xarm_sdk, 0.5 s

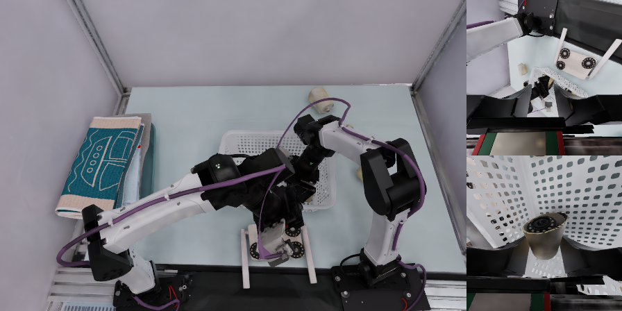R 255 -152 53, -23 41 -88, 90 -26 -35, 63. L 100 -76 270, -20 -57 -80, -18 82 -54, 52. Camera -171 24 959, 54 3 -84, -5 -100 -6
right.set_servo_cartesian([255.0, -152.2, 53.1, -158.2, -17.9, 67.0])
right.set_gripper_position(600)
left.set_servo_cartesian([100.2, -75.7, 269.5, -145.7, -15.4, -178.0])
left.set_gripper_position(498)

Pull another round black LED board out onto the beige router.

right.set_servo_cartesian([267.5, -156.0, 132.6, -158.1, -18.5, 66.9])
right.set_gripper_position(204)
left.set_gripper_position(501)
